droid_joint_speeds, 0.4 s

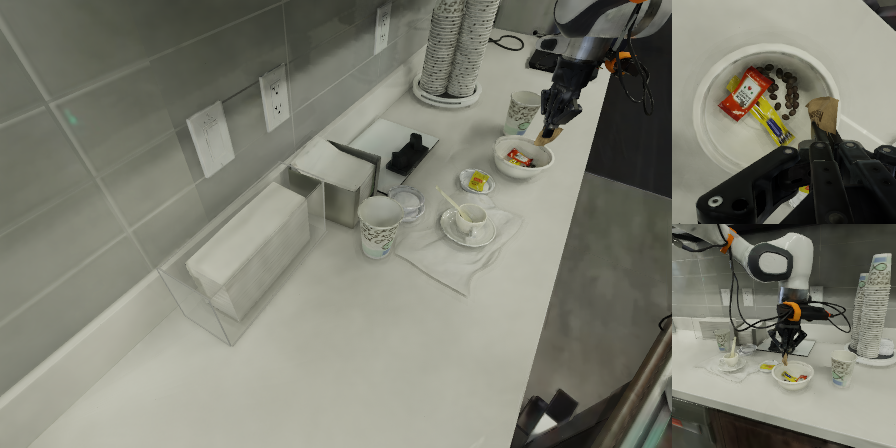R joints -4 21 -28 -108 14 117 -89, 515 -276 132, -9 12 -99, -78 61 15, 4. Camera 278 593 606, 51 -45 -73, -65 -76 1

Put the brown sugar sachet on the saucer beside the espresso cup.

[0.04, 0.00, 0.05, 0.00, 0.18, -0.21, 0.39, 1.00]
